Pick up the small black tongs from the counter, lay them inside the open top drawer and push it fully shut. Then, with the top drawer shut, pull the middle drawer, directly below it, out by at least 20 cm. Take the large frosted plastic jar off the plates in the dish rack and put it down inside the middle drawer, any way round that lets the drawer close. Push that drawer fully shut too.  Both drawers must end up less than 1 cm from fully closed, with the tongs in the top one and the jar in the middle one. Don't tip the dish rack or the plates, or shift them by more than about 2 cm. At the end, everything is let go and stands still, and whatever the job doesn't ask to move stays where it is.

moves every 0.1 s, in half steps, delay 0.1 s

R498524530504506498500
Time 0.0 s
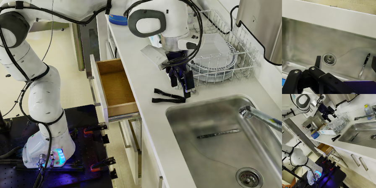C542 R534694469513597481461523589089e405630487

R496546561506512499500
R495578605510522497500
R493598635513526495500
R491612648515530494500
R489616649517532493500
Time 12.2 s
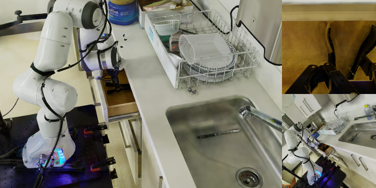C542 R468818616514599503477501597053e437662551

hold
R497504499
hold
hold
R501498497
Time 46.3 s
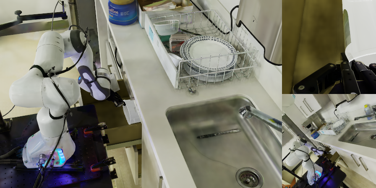C542 R477863631567572518526500403007e415716573

R504502495
hold
R496500500
R494500501
R496500500
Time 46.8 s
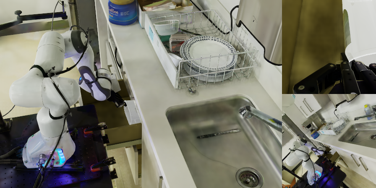C542 R478863631568572517525500403007e416716573

hold
hold
hold
R499498498501500502534
R499498498501500502534
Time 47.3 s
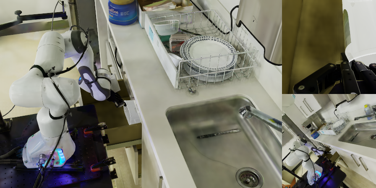C542 R478863631568572517525499403010e415716573

R499498498501500502531
R499498498501502502521
R499498498501502502512
hold
hold
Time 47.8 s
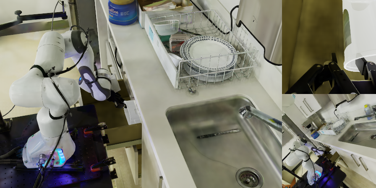C542 R478863631568572517525499403040e415715573

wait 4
R496502497
R496502497
R480476493499500503500
R464450488498500505500
R435410480497500506500
R413376474497500506500
R392356465496498505500
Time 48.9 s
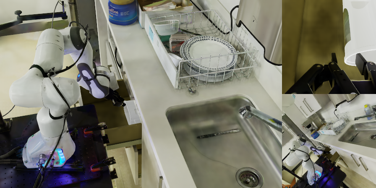C542 R473858631565574517524501403040e414709572

R381348455496498505500
R375350445
R376356437495500498500
R371370433494502494500
R367382433494502489500
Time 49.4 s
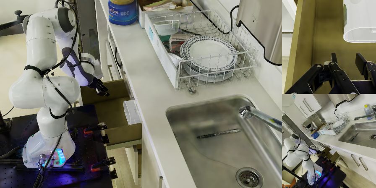C542 R447833627560578518525503403040e403681566

R360404434495502487500
R357422436496500484500
R358442438498500483500
R358456442497500481500
R381488452500502479500
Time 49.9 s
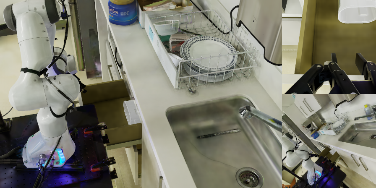C542 R419821617563576518526501403040e393668557

R405516462504502478500
R450566479506504477500
R486610494505504475500
R517622511505504479500
R534616521503504485500
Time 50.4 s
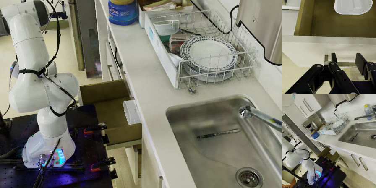C542 R402826609570569519526500404040e382672556

R537580528505502488500
R539546534506500490500
R537520535505500493500
R536510533505498493500
R537506530504498495500
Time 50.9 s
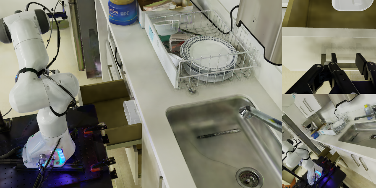C542 R407838610573566517524498403040e380684561

R540508528504498495500
R552510529
R564512531
R595510538
R625508542503500494500
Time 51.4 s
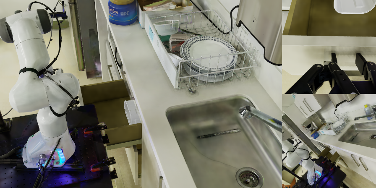C542 R413838613572567518525499403040e384684563

R652508546502500492500
R670506550502500492500
R675506551502500492500
R675506551502500492500
R671506549501498493500
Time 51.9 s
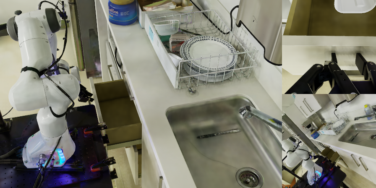C542 R436837619572567518524500403040e393685566

R665508550501498493500
R661508550501498493500
R658510549500496491500
R646510549498496492500
R636510545498496492500
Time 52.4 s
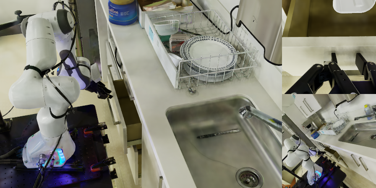C542 R460837625572567518523501403040e404687569

R613510541498494492500
R594510536498494492500
R572512532499494494500
R554512528499494494500
R544512526499492494500
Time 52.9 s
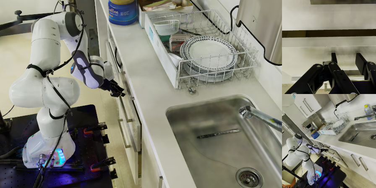C542 R476837628573566517522501402040e413691570

R538510525497492495500
R533510523497492495500
R529508521497494495500
R528508519499494494500
R527508520498494492500
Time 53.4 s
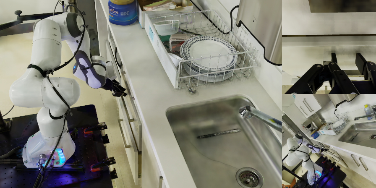C542 R478838629573566517522501403040e414692570

R527508520498494492500
R527508520498494492500
R526506518499494494500
R521502514499496494500
R515500510
R506500508
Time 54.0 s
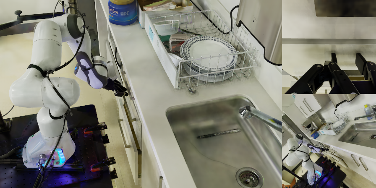C542 R481839631574565518524500403040e414694571

R500500504
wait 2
R502496499
R502496499
R502496499
R502496499
R502496499
R502496499
R502496499
R477478492500500500540
